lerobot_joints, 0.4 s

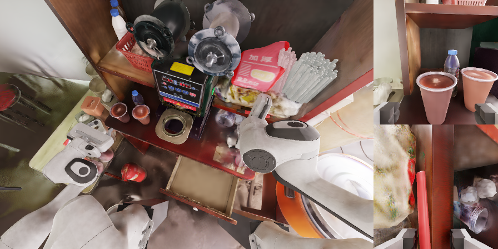R joints 24 -18 1 -152 -91 148 -108, 448 -142 472, 78 -22 -58, -56 14 -81, 32. L joints -41 -90 124 -153 55 180 111, 399 529 307, 92 -31 -24, -32 -95 0, 77. Camera 138 82 991, 42 4 -91, 11 -99 0
{"right_j1.pos": 24.4, "right_j2.pos": -18.2, "right_j3.pos": 0.7, "right_j4.pos": -151.9, "right_j5.pos": -90.8, "right_j6.pos": 148.1, "right_j7.pos": -108.4, "right_grip.pos": 41, "left_j1.pos": -41.3, "left_j2.pos": -90.5, "left_j3.pos": 124.2, "left_j4.pos": -153.3, "left_j5.pos": 55.1, "left_j6.pos": 180.2, "left_j7.pos": 110.8, "left_grip.pos": 99}

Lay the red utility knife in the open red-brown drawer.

{"right_j1.pos": 24.8, "right_j2.pos": -20.9, "right_j3.pos": 0.8, "right_j4.pos": -153.2, "right_j5.pos": -88.6, "right_j6.pos": 147.7, "right_j7.pos": -110.3, "right_grip.pos": 32, "left_j1.pos": -41.3, "left_j2.pos": -90.5, "left_j3.pos": 124.2, "left_j4.pos": -153.3, "left_j5.pos": 55.1, "left_j6.pos": 180.2, "left_j7.pos": 110.8, "left_grip.pos": 100}
